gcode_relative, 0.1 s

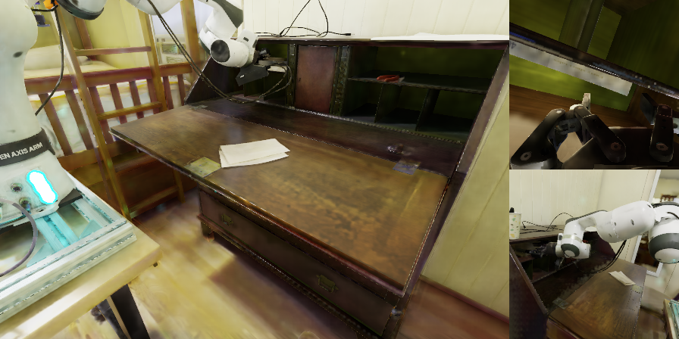R 916 79 168, 96 23 -17, -28 90 -35, 66. Camera -55 -653 285, 68 54 -49, 62 -79 -2

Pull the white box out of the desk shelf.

G91 G1 X4.0 Y0.8 Z-0.1 A0.0 B0.0 C0.0 S66.3
